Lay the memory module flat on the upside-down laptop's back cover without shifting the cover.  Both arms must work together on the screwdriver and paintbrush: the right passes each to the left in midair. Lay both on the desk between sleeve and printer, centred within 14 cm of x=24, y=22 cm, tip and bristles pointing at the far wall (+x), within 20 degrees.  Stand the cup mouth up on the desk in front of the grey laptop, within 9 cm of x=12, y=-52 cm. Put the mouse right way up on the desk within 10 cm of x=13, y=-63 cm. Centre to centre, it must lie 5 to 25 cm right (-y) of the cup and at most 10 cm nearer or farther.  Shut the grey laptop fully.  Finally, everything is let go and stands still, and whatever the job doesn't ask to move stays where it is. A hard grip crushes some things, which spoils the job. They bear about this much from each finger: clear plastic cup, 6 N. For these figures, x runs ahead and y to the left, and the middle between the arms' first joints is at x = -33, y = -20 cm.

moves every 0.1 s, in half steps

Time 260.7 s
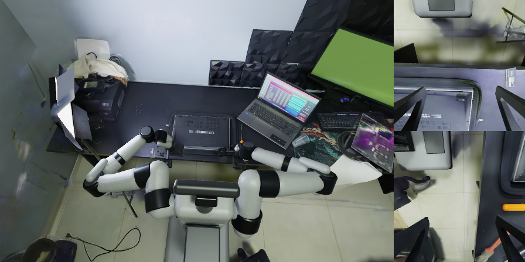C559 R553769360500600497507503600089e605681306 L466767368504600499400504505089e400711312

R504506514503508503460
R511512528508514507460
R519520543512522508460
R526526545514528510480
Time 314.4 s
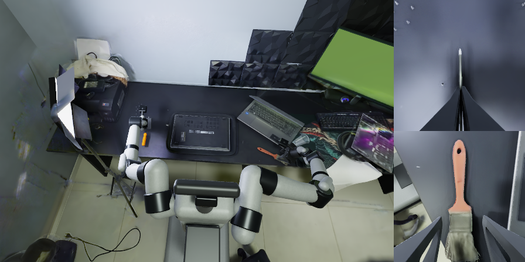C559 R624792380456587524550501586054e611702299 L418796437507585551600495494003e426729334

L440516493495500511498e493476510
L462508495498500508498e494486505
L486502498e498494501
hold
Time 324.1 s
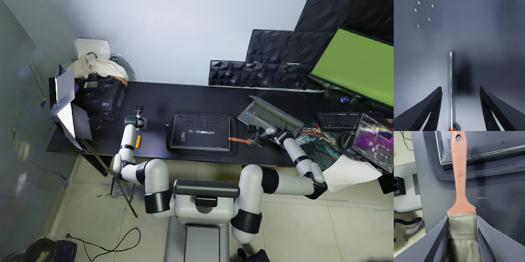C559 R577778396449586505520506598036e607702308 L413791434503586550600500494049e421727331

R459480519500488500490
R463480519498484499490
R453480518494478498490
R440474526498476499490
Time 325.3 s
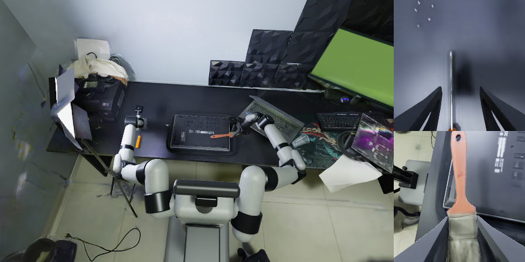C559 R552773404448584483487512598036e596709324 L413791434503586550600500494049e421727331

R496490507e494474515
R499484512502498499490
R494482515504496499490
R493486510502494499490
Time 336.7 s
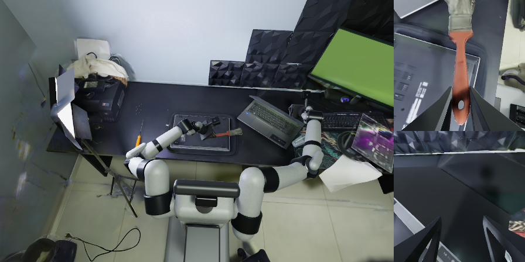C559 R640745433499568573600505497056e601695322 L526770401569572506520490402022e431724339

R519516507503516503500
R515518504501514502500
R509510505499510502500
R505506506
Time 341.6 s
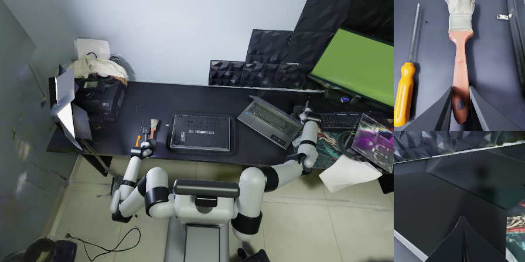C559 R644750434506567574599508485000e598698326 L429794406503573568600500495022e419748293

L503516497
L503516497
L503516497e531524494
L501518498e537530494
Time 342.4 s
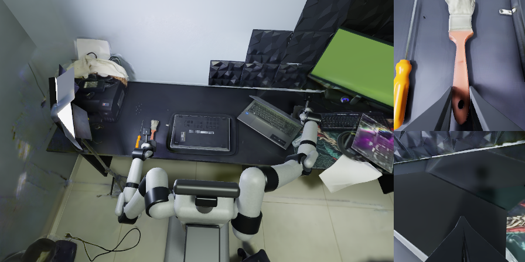C559 R644750434506567574599508485000e598698326 L428797406503573569600501495022e424752291

L502516499e528518498
L507518496
L501516496
L501518496
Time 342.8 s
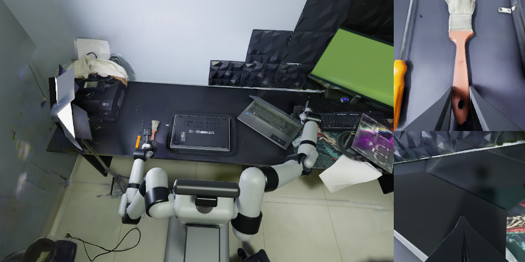C559 R644750434506567574599508485000e598698326 L429799406503572569600500495022e427754291

L501522496
L501522496e519512499
L502522494e521512498
L504524493
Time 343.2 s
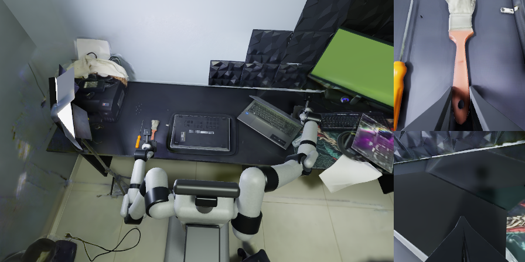C559 R644750434506567574599508485000e598698326 L429800407503572570600501495022e429755291

L505528491
L500500500500500500490
L500500500
L502504499
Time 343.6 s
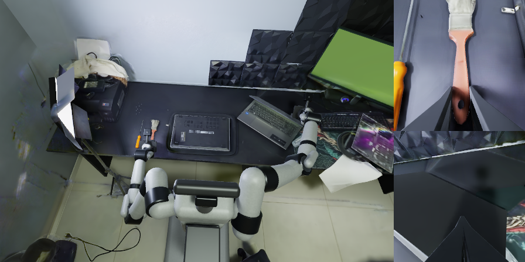C559 R644750434506567574599508485000e598698326 L429800407503571570600501495022e429755291

L503508497
L503506497
L501506496
L501506498
L501506498
L501500498500500500520
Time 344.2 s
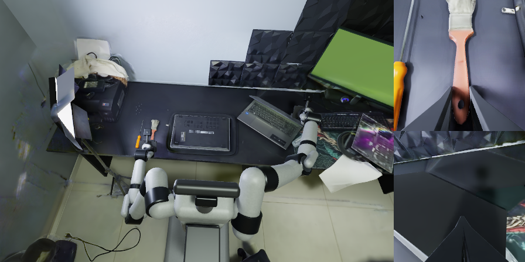C559 R644750434506567574599508485000e598698326 L429800407503571570600501495022e429755291

L502498499500500500520
L501494498499500498517
L502488499
L506460495
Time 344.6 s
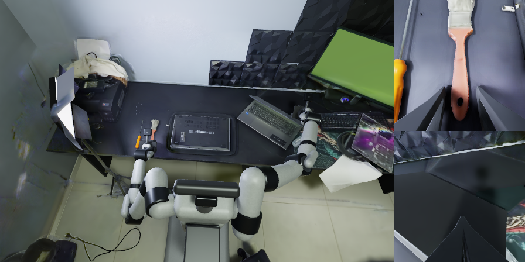C559 R644750434506567574599508485000e598698326 L429799406503573568600500495040e429755291

L506432495
L508424486
L512432474
L511448468
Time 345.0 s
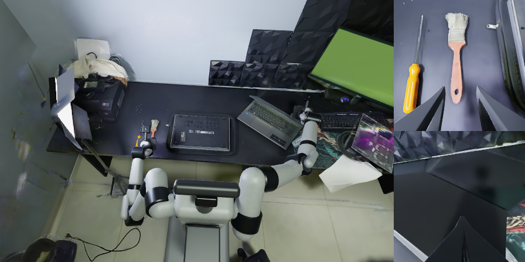C559 R644750434506567574599508485000e598698326 L430785402504572569600500494040e429755289

L512462466
L510470472
L508476479
L503488490
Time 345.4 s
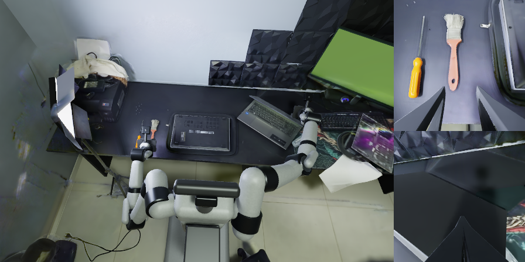C559 R644750434506567574599508485000e598698326 L432780397504572569600500494040e431756286

L503494497
hold
hold
hold
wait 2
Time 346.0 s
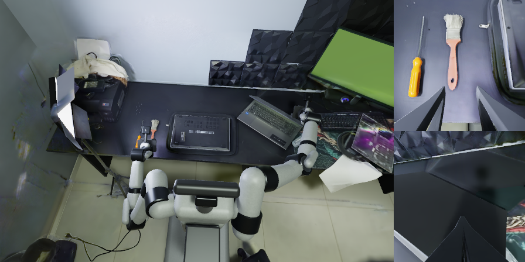C559 R644750434506567574599508485000e598698326 L432779397504572569600499494040e431756286

R492510491
R483520480
R480532469496498499500
R486540463493498496500
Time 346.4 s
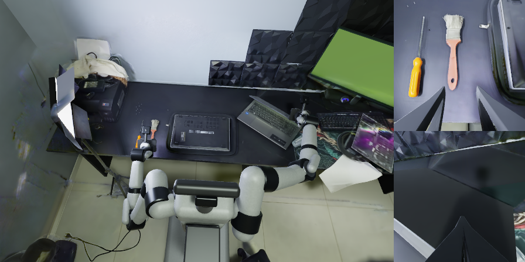C559 R640754431506567574599508485000e602700321 L432779397504572569600499495040e431756286

R485536465493498496500
R478532467495496496500
R475542464493496496500
R471560456488496497500
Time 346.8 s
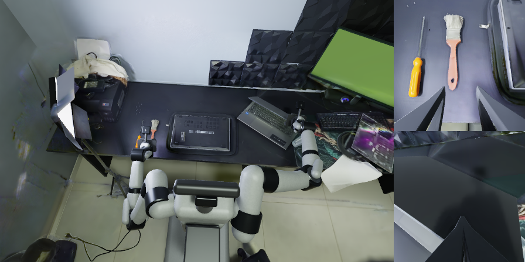C559 R636760426506569572599505487000e605701314 L432779397504572569600499495040e431756286

R478552467490498499500
R482552470490496499500
R480554469490496497500
R481546474492496498500
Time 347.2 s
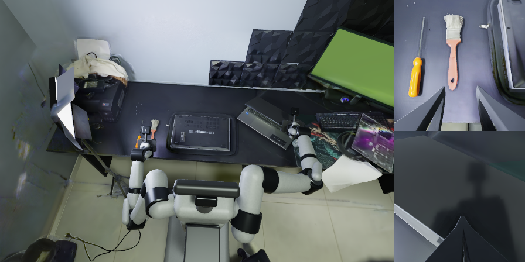C559 R632770420506573568599503489000e606703312 L432779397504572569600499495040e431756286

R481556474490496499500
R483552479490496497500
R485548481493496496500
R484546483492496498500
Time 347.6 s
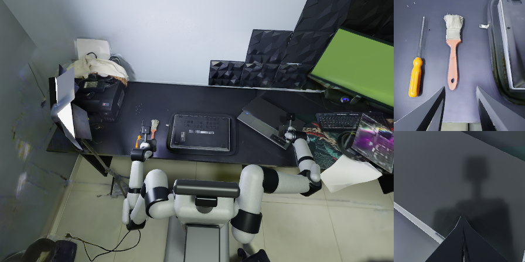C559 R630778417506576565600500490000e606706311 L432779397504572569600499495040e431756286

R485542485492496500500
R488532492494496500500
R490530491496496501500
R491526489
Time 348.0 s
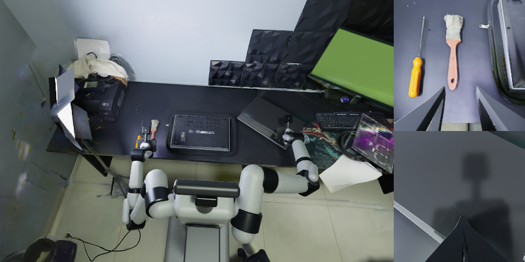C559 R629782416506577564600499491000e605708312 L432779397504572569600499495040e431756286

R493524490496498501500
R492522491
R492520493
R492520493496496501500
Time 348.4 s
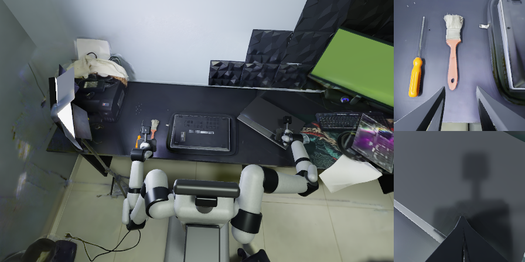C559 R628784415506577563600499492000e605709312 L432779397504572569600499495040e431756286

R492522493496496501500
R492520493
R493512494
R493510494
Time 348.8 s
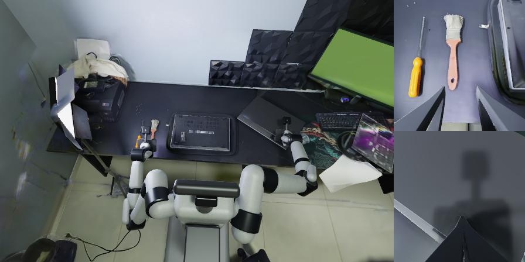C559 R628786415506578562600498492000e604709312 L432779397504572569600499495040e431756286

R493510494
R493510496
R493510496
R495508496
R497504497
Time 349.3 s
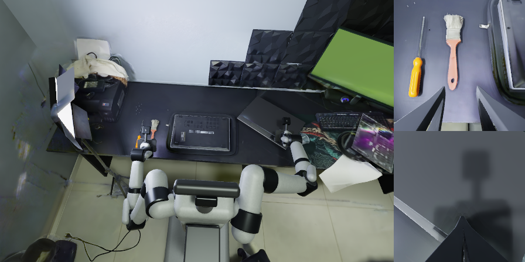C559 R628787415505578562600499493000e604709312 L432779397504572569600499495040e431756286

hold
hold
R498504499498500499500
R498506499
R498510499496498499500
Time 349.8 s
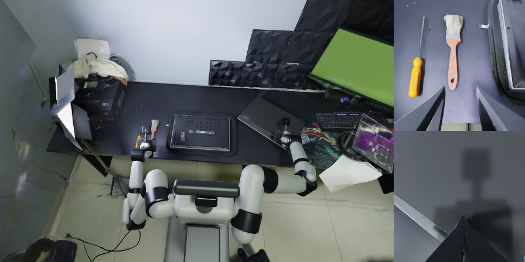C559 R627788414505579561600499494000e604710312 L432779397504572569600499495040e431756286

R499508498
R499508498
R500506500
R500506500
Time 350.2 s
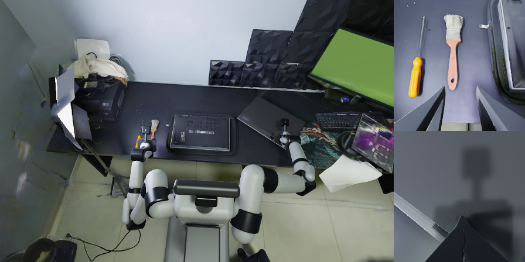C559 R627790414505580560600498494000e604711313 L432779397504572569600499495040e431756286

R500506500
R500508500
R500510500
R500510500
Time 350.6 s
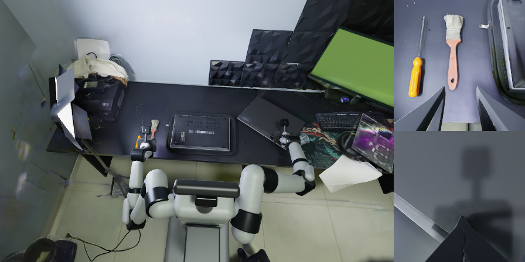C559 R627791414505580560600498494000e603711313 L432779397504572569600499495040e431756286

R500500500
R500500500
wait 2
R503480497500500500540
R506460493498498499540
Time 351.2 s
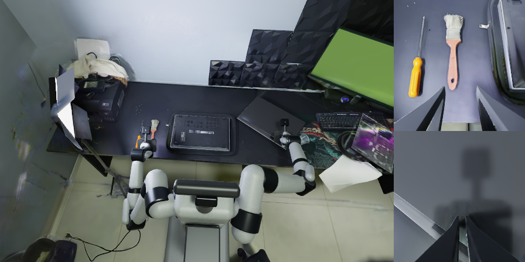C559 R627790414504580560600498495019e604710312 L432779397504572569600499495040e431756286

R521452479492494498540
R542446469491492495540
R559458461490492493539
R563478454486490492525
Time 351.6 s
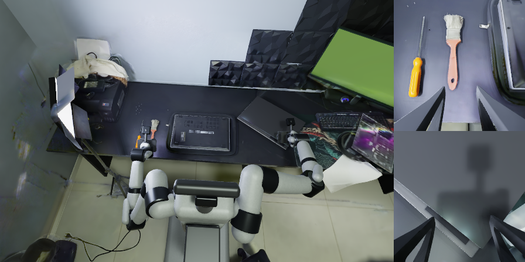C559 R633783407502584555600496502077e607703309 L432779397504572569600499495040e431756286

R559496448486488492508
R562502445482486491500
R567500447480484490500
R556498458484488491500
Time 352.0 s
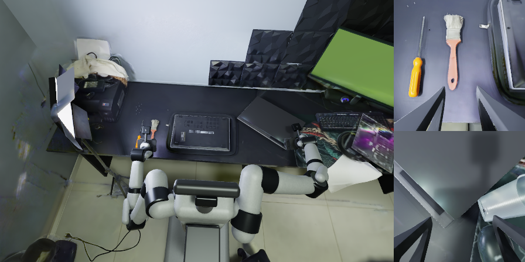C559 R644785396500590543599492515081e608699308 L432779397504572569600499495040e431756286

R552494463482486491500
R552496459478480489500
R553496461476478489500
R537498473478478491500
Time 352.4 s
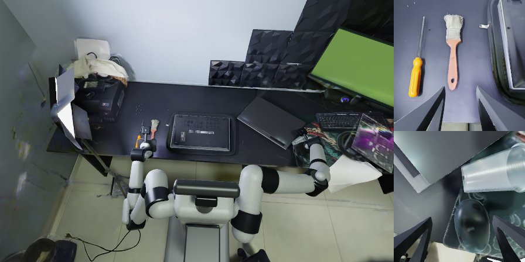C559 R655786386502596527595489530081e607698309 L432779397504572569600499495040e431756286

R519496491489486495500
R513496498493488496500
R517496490489488495500
R520494489489490495500
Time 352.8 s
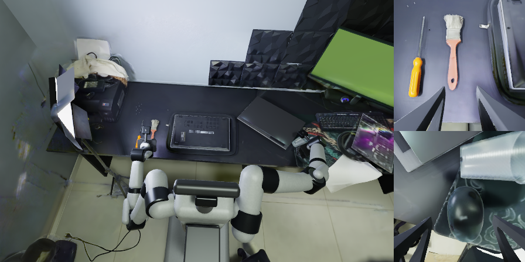C559 R659787383504598518591490539081e606699312 L432779397504572569600499495040e431756286

R513492498493490496500
R508494502497494497500
R508494502498496499500
R510494501498496499500
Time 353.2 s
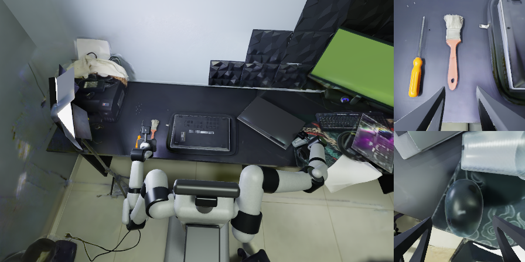C559 R660788380504599513589491544081e606700313 L432779397504572569600499495040e431756286

R510492501499496498500
R509488505499494498500
R509490505499494498500
R509490505499496498500
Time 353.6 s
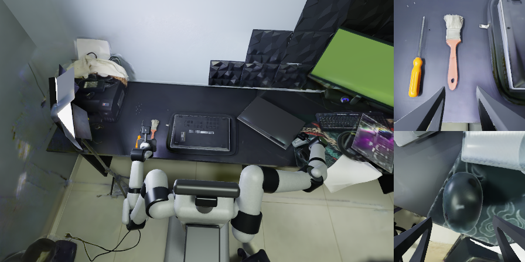C559 R662788379505599509588491547081e605700313 L432779397504572569600499495040e431756286

R506490508
R503488511
R503488511
R503488511
R503488511
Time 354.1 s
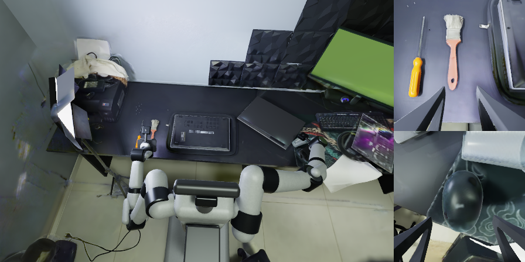C559 R662788379505600509587491548081e605700314 L432779397504572569600499495040e431756286

R503488511
R502492507
R501496502
hold
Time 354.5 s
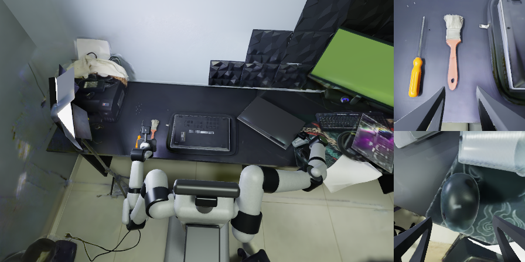C559 R662787380505599510587491548081e605700314 L432779397504572569600499495040e431756286

hold
R499516502500504500500
R498532501500510500500
R494530500500508500500
R495532496
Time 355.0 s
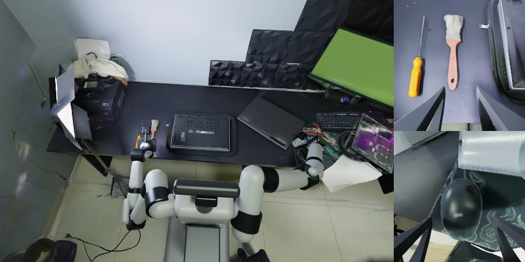C559 R661791381505599510589491545081e603703316 L432779397504572569600499495040e431756286

R504528495
R506526495
R498526499
R496522501500502500500
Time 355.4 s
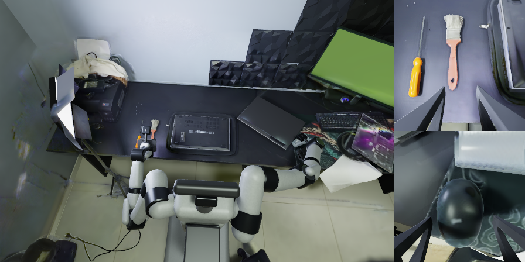C559 R662794381505599510589491544081e602706318 L432779397504572569600499495040e431756286

R498518499
R501516498
R499516496
R497518497
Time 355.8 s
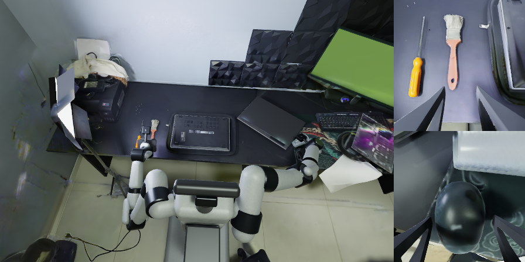C559 R662796381506599511590490543081e601707320 L432779397504572569600499495040e431756286

R499516496
R499512498
R499508498
R497506497
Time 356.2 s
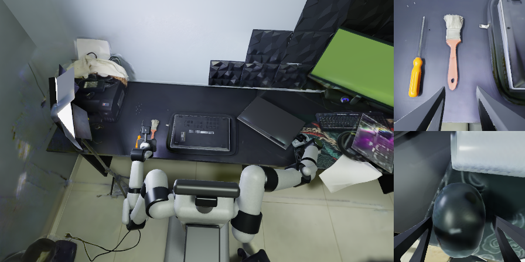C559 R663797381506599511590489543081e600708320 L432779397504572569600499495040e431756286

R497504495
R497504495
R499504496
R501502496
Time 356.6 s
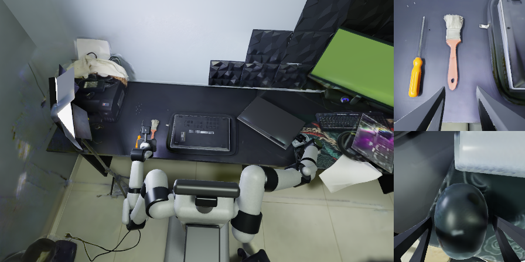C559 R662798381506599510590490543081e600709320 L432779397504572569600499495040e431756286

hold
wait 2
R502500501500502500460
R500500500500502500460
R498500499500500500460
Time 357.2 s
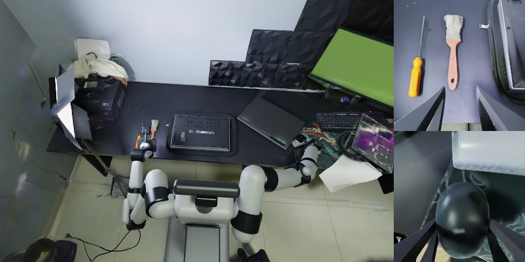C559 R662798381506599510590490543059e600709320 L432779397504572569600499495040e431756286

R500500500500500500460
R500502500500500500460
R500502500500500500460
hold
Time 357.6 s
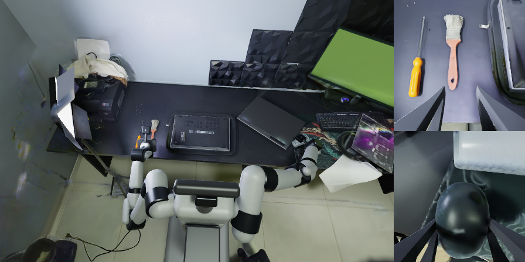C559 R662798381506599510590490543059e601708320 L432779397504572569600499495040e431756286

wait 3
R498478499
R496454499
R485428502501498498490
R481408507504496495490
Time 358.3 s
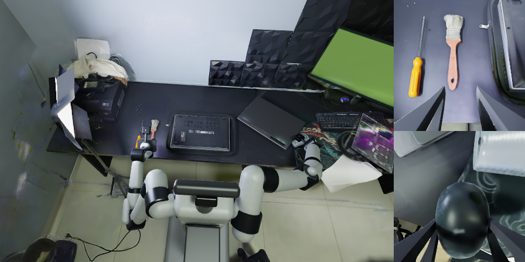C559 R657792380503600509589493545059e604702315 L432779397504572569600499495040e431756286

R465428506504494495490
R451458503502494494490
R447484497501494498490
R442500500500494500490
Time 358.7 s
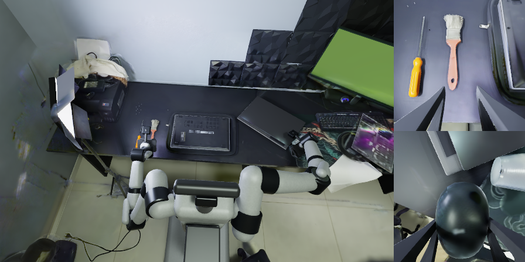C559 R645786381504599510587492549059e607693309 L432779397504572569600499495040e431756286

R444506498501494498490
R440508499501494498490
R439518501502494499490
R449522502
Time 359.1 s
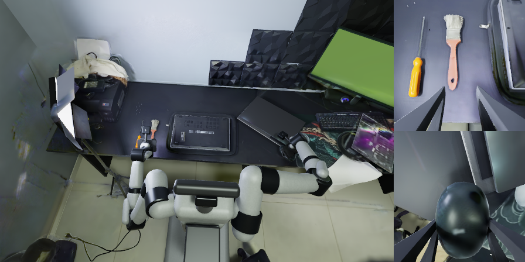C559 R633789382504599512584490553059e607692308 L432779397504572569600499495040e431756286

R461522497500498500490
R467524492
R465520498498498499490
R468516501
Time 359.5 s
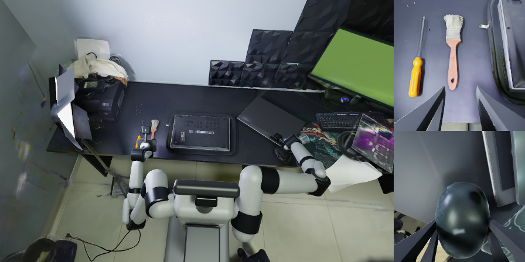C559 R628793382505599511584490554059e607694308 L432779397504572569600499495040e431756286

R475512501500498500490
R482508499
R486508498
R486506498
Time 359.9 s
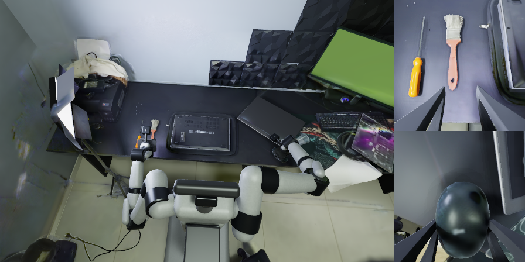C559 R625795382505599511583490555059e607695309 L432779397504572569600499495040e431756286

R484506497
R484506497499498502490
R486508498
R485508500
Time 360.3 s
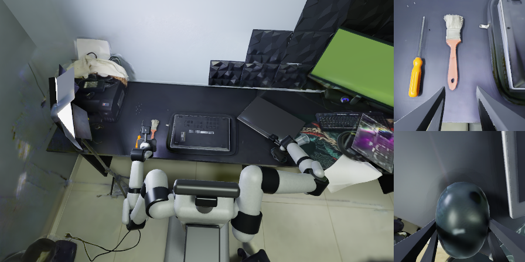C559 R623796382505599511583490555059e607696309 L432779397504572569600499495040e431756286

R487504501
R492502500
R496500499
R496500499
R496500499
R496500499
